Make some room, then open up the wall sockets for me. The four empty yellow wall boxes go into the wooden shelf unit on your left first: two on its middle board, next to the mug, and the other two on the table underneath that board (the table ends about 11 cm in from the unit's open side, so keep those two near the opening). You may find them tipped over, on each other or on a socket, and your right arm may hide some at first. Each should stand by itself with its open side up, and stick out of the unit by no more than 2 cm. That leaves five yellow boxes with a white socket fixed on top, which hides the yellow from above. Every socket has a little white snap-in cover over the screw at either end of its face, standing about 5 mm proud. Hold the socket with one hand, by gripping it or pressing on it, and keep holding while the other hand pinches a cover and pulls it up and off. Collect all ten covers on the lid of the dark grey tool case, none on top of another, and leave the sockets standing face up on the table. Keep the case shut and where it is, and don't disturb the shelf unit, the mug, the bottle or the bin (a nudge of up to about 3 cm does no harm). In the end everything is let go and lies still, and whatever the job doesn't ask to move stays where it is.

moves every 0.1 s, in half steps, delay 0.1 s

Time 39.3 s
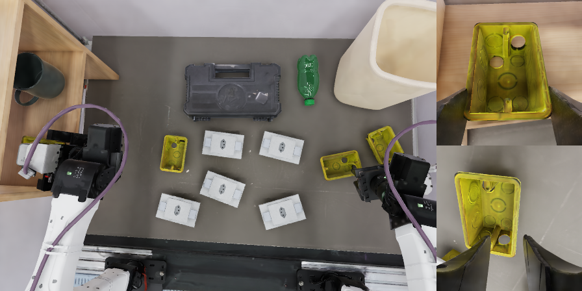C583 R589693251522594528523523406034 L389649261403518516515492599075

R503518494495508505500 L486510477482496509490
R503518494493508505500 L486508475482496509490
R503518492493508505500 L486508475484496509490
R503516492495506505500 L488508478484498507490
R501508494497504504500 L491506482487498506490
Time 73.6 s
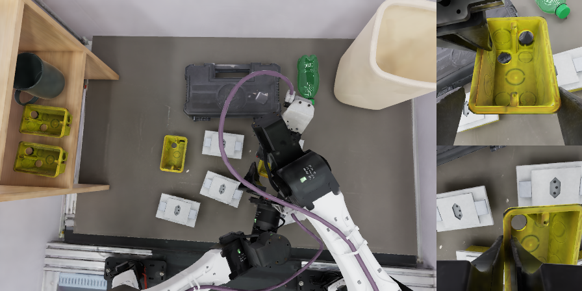C583 R522668271502587549594515469006 L524668256524515596589536472088

L514490500503506494500
L514490500503506494500
L512492500501504496500
L508496501
L506498501
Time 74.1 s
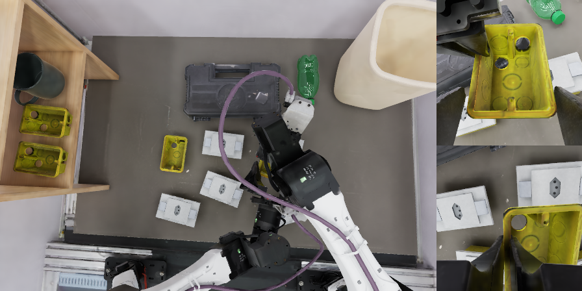C583 R522668271502587549594515469006 L525667256526514596589535471088

L504496501
L502494500
L502494502
L502494502
L500496500
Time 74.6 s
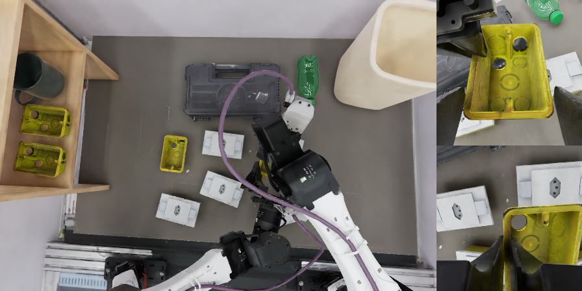C583 R522668271502587549594515469006 L526667256527514595589534470088

hold
L498504500
L498504500
hold
hold
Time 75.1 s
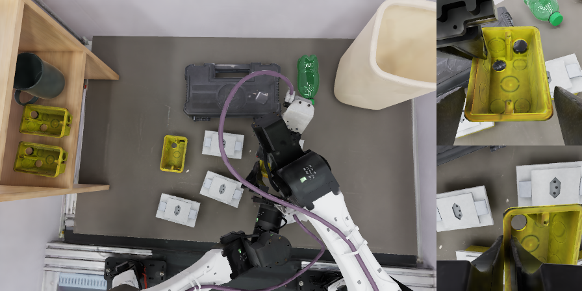C583 R522668271502587549594515469006 L526666256527514595589534470088

hold
hold
hold
L498500500500500498460
L498500500500500498460
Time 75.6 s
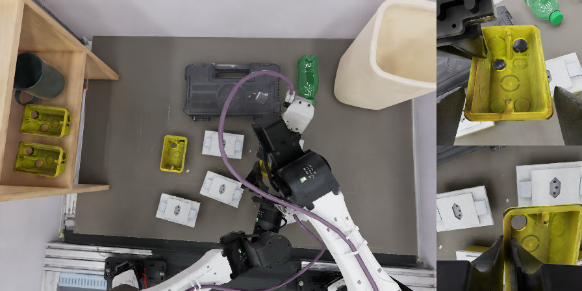C583 R522668271502587549594515469006 L526666256526514595589535470083

L498500500500500498460
L498500500500500500460
L498500500500500500460
L498500500500500500460
hold
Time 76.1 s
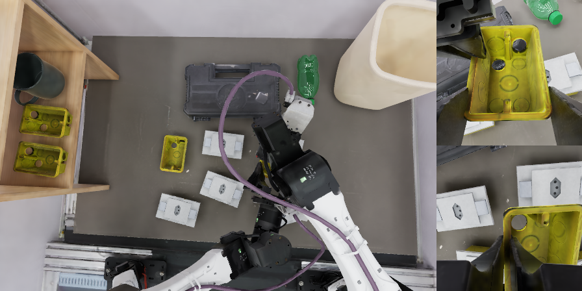C583 R522668271501587549594516469007 L526667256527514595589535470075

hold
R500502498500500500528
R500502498500500500528
R500502498500500500525
hold
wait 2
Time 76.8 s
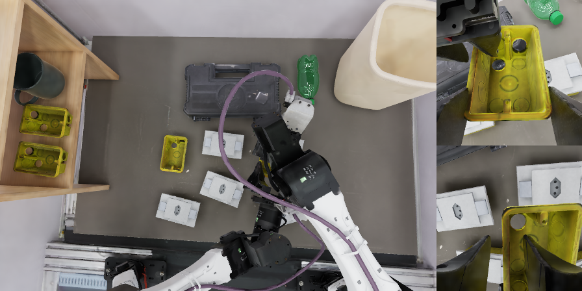C583 R522668271502587549594515469034 L526667256526514595589535470075

hold
R504474491
R505444481
R504424476
R474430475508500501500
R442462469508498499500
R437494468505498497500
R456498482 L475510490493486495490
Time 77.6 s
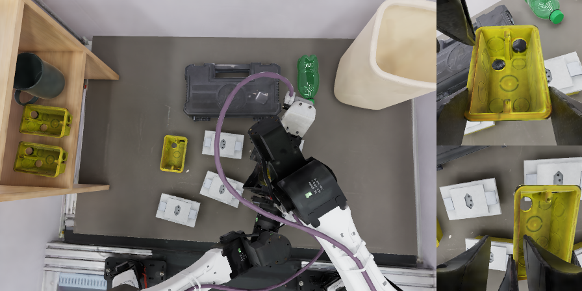C583 R518658267499586551595517473034 L526667256526514595589535470075

R487498502504506499500 L449522479483472491490
R504498511502510498500 L419528477479462490490
R506500513502508498500 L398522480479456490490
R506500513502508498500 L403508485483460491490
R504500513502508500500 L401502486486458489490
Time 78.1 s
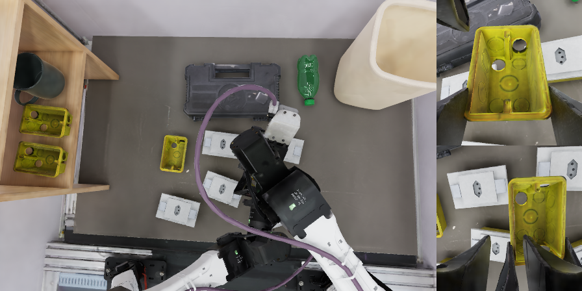C583 R513658265499585552595517475034 L516672253512524596594527481075

R504500511502506500500 L393508487487456492490
R505502507 L392510491489458494490
R504500503 L384506488491456496490
L381502483492454497490
L382500479494456499490
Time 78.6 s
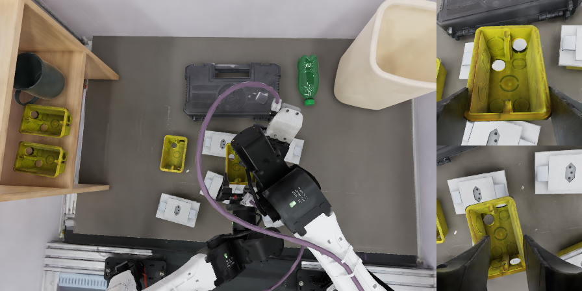C583 R514658266500585553595517472034 L502675252496532594598520497075

L378496476498454500490
L376490476500454500490
L380486477502456502490
L378482476504456503490
L378480476508458503490
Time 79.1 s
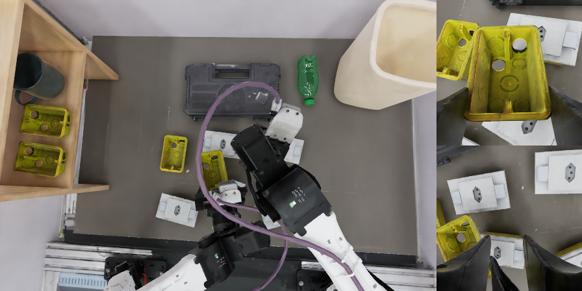C583 R514658266500585553595517472034 L485678248476539589597517519075

L374474476509458504490
L402472483511468506490
L398476482510468510490
L394482481510468512490
L380484479510466514490
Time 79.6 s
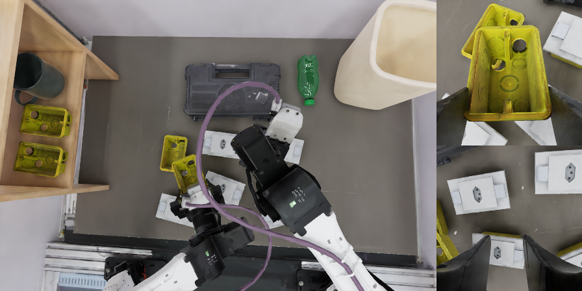C583 R514658266500585553595517472034 L469678244458541581591511541075

L395480483509472516490
L397478488512472514490
L398480492512472514490
L384488492511470516490
L402484493511476518490
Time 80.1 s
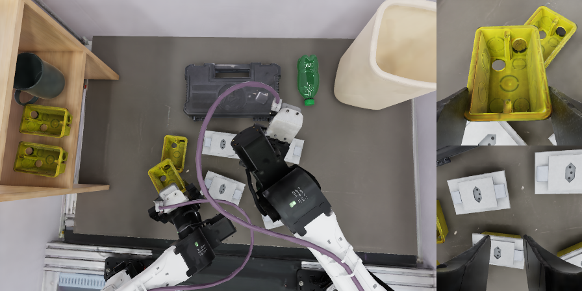C583 R514658266500585553595517472034 L453680242444541572581510557075

R476512500502498500500 L407486500513478519490
R454524498506498499500 L410492506513476519490
R435536499508496499500 L396500512513472521490
R419550498510496500500 L397506522517468521490
R413558501510498500500 L407510532520470522490
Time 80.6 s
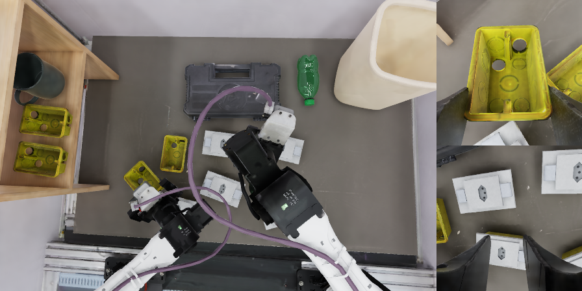C583 R509660265499584555595518475034 L436683242430537561568509573075

R422552506512500500500 L423512535520474522490
R421548508514502500500 L426520542518474524490
R420548506514500502500 L425522544520474526490
R428542505514502502500 L430516542520476526490
R426546505514500502500 L429508546518476526490
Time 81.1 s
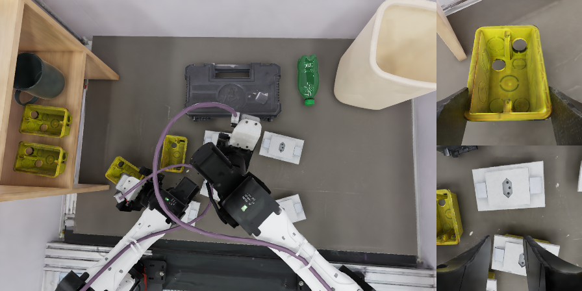C583 R494668264497581559596518479034 L421690247416528545548504588075

R424548505514500500500 L428498552518478526490
R426546505514500500500 L433488559518478524490
R426546503512500500500 L428488560515478521490
R426540503514500502500 L427494556509478520490
R424528507515502505500 L420500549503476519490
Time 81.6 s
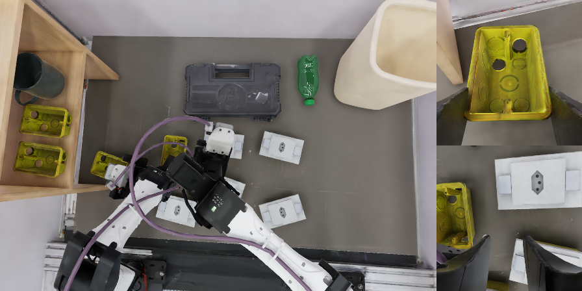C583 R482679263497579562597518483034 L407695254406520529529498596075

R439510510515502507500 L440494540497484518490
R435512511517502507500 L441502532493486517490
R439516510517502507500 L443502522493490515490
R437522509517502505500 L439504522493490515490
R444522506513500504500 L446500521491492517490
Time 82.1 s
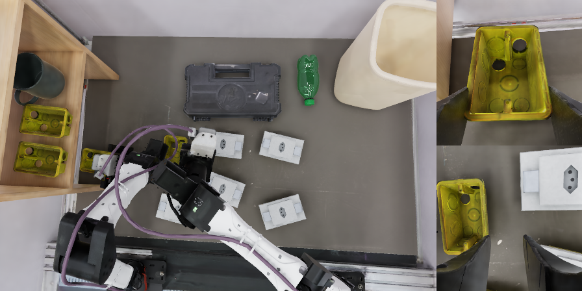C583 R472685263496575566597519485034 L395699259403519515514494599075

R454520506513500504500 L461502513489496516490
R464512510513502506500 L476504508485500518490
R469508513513502506500 L483502505487502516490
R474514510511502506500 L483500503487502516490
R477520504508500503500 L484502499487500514490
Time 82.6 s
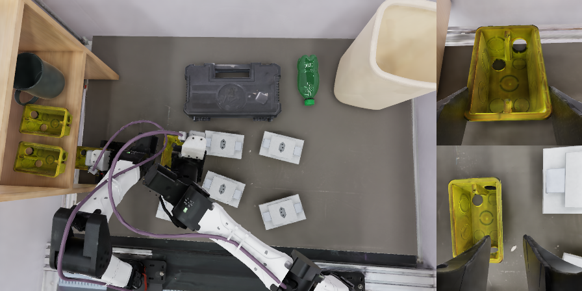C583 R466689264494572569597521487034 L390701262402518511510493599075

R480524500508500501500 L483504495485500514490
R482528499506500499500 L483508491483500513490
R482534497505500497500 L483510491484500511490
R485532495 L486510489484500511490
R489524496 L488508488484500509490
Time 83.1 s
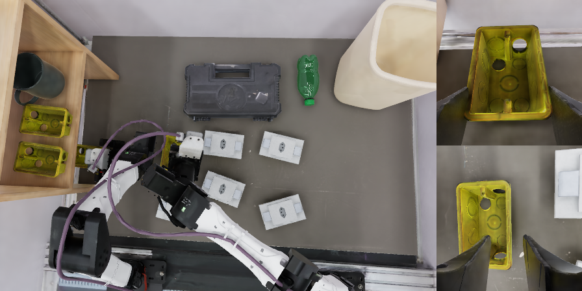C583 R463691265493570571597523487034 L388702263402516511510492599075

R491512496 L490508488484500509490
R492504499 L492508486484498509490
R492502499 L493508484484498507490
R492504499 L492506486484498507490
R494504497 L494504491487500504490
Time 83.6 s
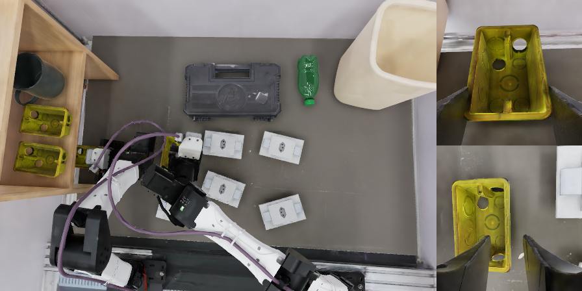C583 R462693265493570571597522487034 L387702262401513510510496599075

R496506497 L497502495492500501490
R498508498
R502510500
R504510499
R504506499
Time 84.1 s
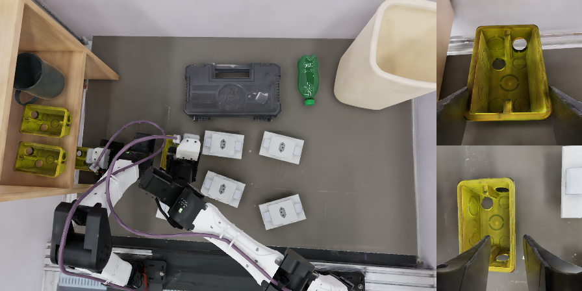C583 R461693265493569572597522488034 L387703261401513510510499600075

R504502499
hold
hold
R500496500
R500496500
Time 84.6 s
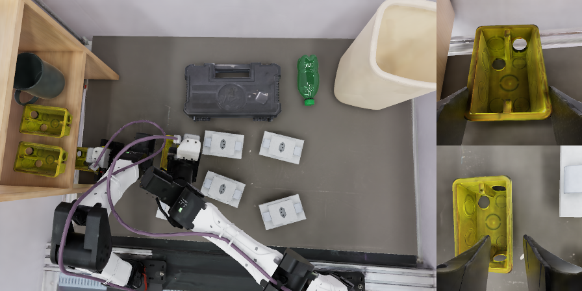C583 R462694265494569572597522488034 L387703261401513510510500600075

R495520503 L500498502502500500514
R491544505500498502500 L500498502502500500510
R487560506 L500500500502500500509
R484568507
R482556509
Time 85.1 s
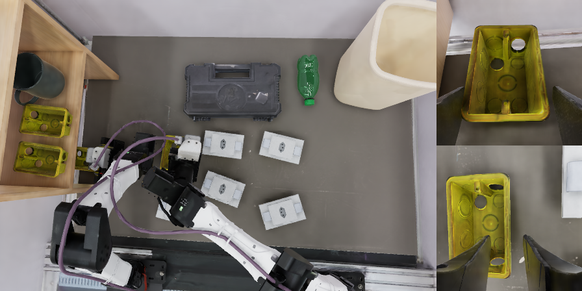C583 R461701265494569572597521488034 L387703262401513510510499600085

R484540509
R486520508
R491508505
R493506503
R496506501
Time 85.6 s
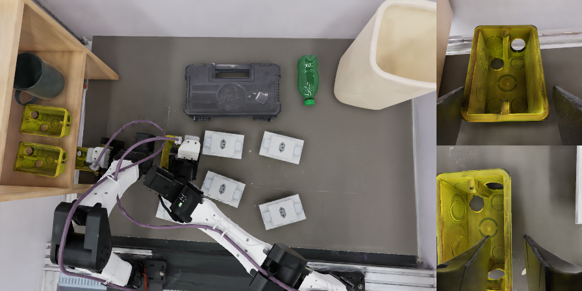C583 R460705266493569572597522488034 L387703262401513510510499600085

R498506502498498500466
R498506502498498500466
R498508500498498500478
R498506500498498500495
R498506500498498500494
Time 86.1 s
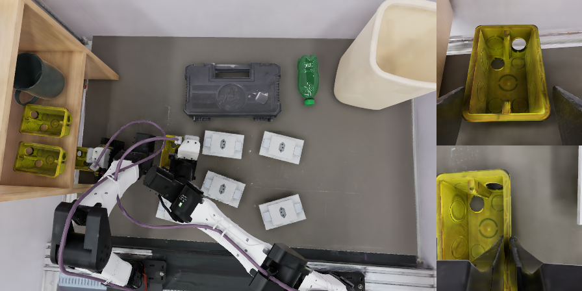C583 R459705266493569572597523488006 L387703262401513510510499600085

R498506500498498500494
R498506498
R496506497
R498506498
R498506498
R498506498
R498504498
R514482499497494495494
R527462499495492493494
R527460499495492493494
R535446496490482486494
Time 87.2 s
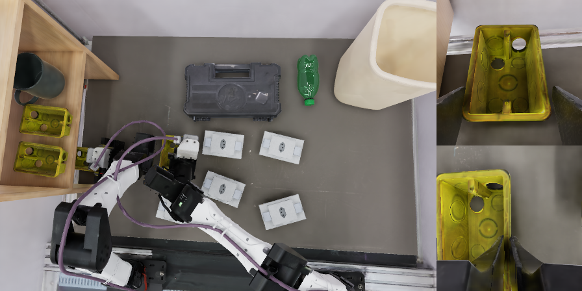C583 R459705266491569572597522490006 L387703261401513510510500600085

R544436494489478482494
R546428492488474478494
R542428493493480482494
R534422492494482487494
R530420489498484489494
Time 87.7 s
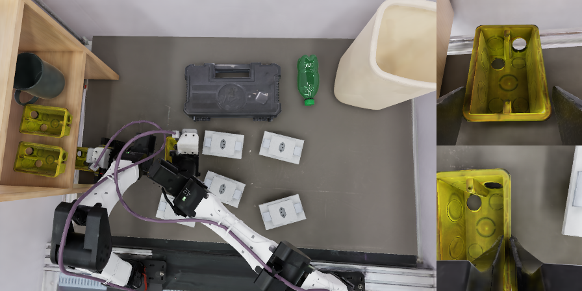C583 R463704266490575566599513500006 L387703261401513510510500600085

R528416491497484491494
R528414493499484494494
R525412494499486494494
R525410496501486496494
R523408498502488498494
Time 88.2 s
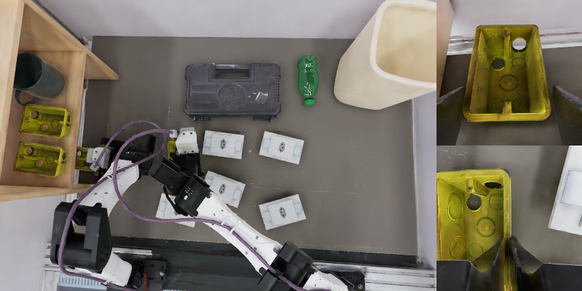C583 R466703264490579560599505510006 L387703261401513510510500600085

R516412501506492503494
R514414502508496503494
R509414506509500506494
R509416508509502508494
R507416507509502508494
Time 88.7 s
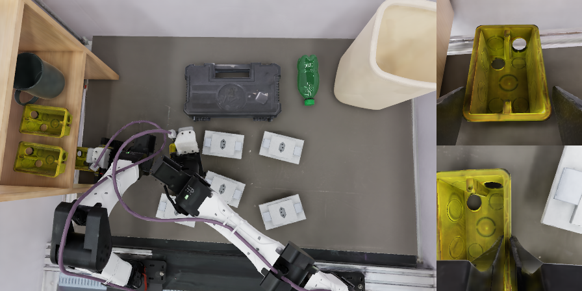C583 R468702263490581558599502514006 L387703261401513510510500600085

R505416509510502510494
R502418511510502510494
R500426512512502512494
R500444512510502510494
R501474508505502505494
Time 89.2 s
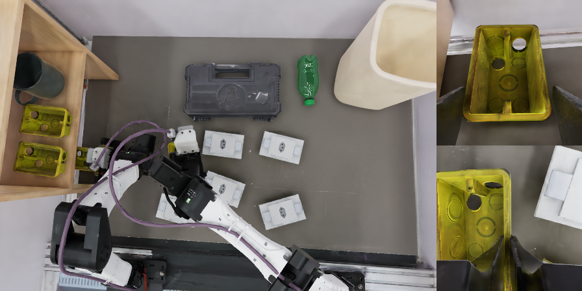C583 R468693263487579560599505514006 L387703261401513510510500600085

R499502506
R499522504
R498522502
R498522502
R498522502
R498522502
R498520502
R498514502
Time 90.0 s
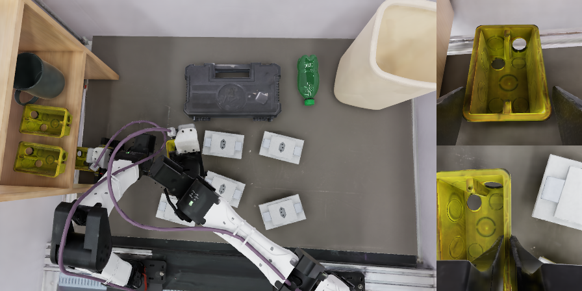C583 R468690264487578561599506514006 L387703261401513510510500600085

R498504502
R498496502
R498494502
R498496502
R498496500
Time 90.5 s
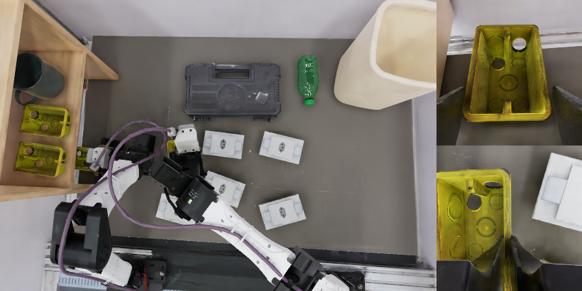C583 R468692264487578561599505514006 L387703261401513510510500600085

R500496500
hold
R508478491497486493494
R517460483492472486494 L500498500
R526446470489460482494
R534440457484450477494
R538440446480444476494
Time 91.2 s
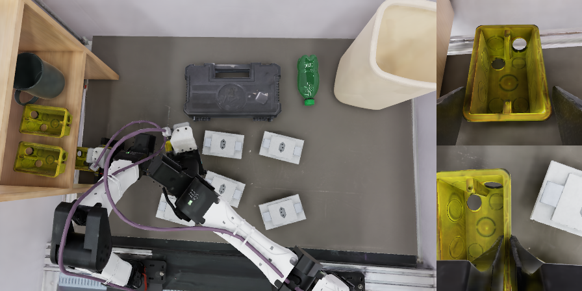C583 R469688263485579559597500525006 L387703261401513510510500600085

R539428438480442476494
R536416433483440483494
R537412429482438485494
R540414426484438487494 L524482500500506500500
R537418427486440489494 L549464497500512500500
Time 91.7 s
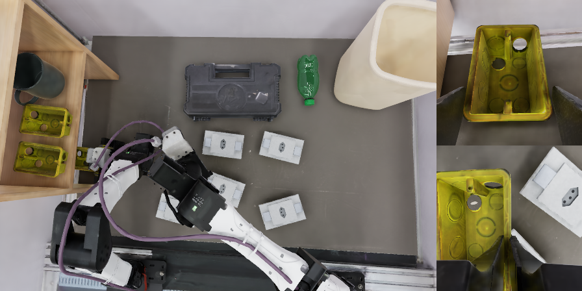C583 R473680257479585548586492551006 L387703261401513510510500600085

R534436437487452492494 L553460497500514500500
R536442437487452494494 L567450498499516494500
R537444440487452494494 L566444493497516485500
R539446442489454496494 L561448490495514483500
R553446442489452496494 L570458482488516474500
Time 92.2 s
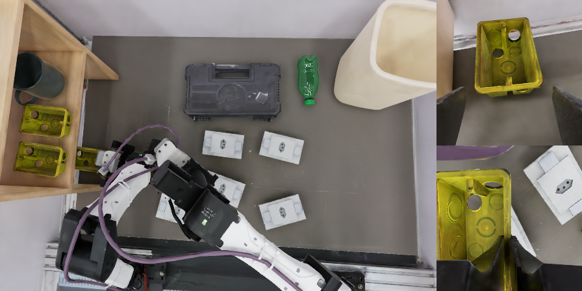C583 R477671250473588538569490572006 L397696260403513520520502598085

R565448444490448498494 L580474474477520468500
R560464450489456496494 L561496474475516471500
R567474455490452498494 L562504468469522470504
R566482459490446500494 L566510463464526471500
R576496461490438500494 L578512459463536469500
